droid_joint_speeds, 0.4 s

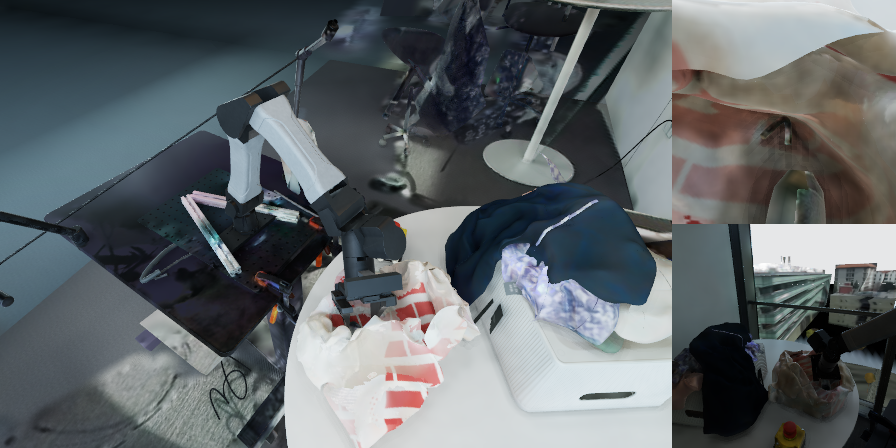R joints -5 107 69 -20 25 30, 419 -87 61, 45 -46 -76, -68 -73 4, 50. Camera 592 -414 687, -42 59 -69, 81 58 0

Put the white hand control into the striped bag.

[0.06, -0.41, 0.21, -0.65, 0.03, 0.06, 0.32]
